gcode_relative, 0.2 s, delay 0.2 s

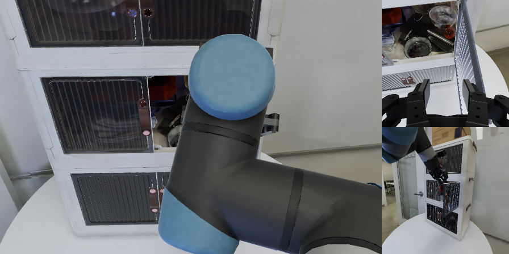R 617 -148 519, 59 -19 -78, -31 -95 -1, 40. Camera 167 -9 947, 73 -13 -67, -18 -98 -1

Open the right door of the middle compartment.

G91 G1 X-2.6 Y-12.5 Z0.0 A-0.3 B0.1 C-0.3 S39.9
